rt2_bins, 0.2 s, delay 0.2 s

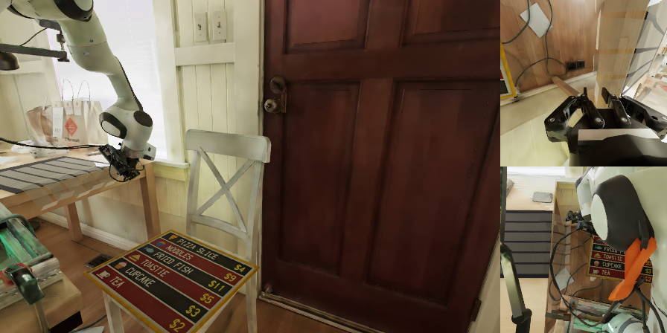R 492 354 -25, 1 65 -76, -15 75 65, 40. Camera -20 -708 325, 77 57 -29, 59 -81 -1

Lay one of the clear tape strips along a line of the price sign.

0 128 128 128 128 128 127 255
